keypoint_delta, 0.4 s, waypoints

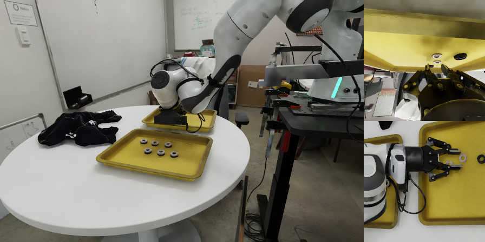R -30 315 908, 13 64 76, -99 1 17, 39. Camera 342, 0 36 93, 100 1 0

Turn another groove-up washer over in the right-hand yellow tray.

R495512504492501503501499501
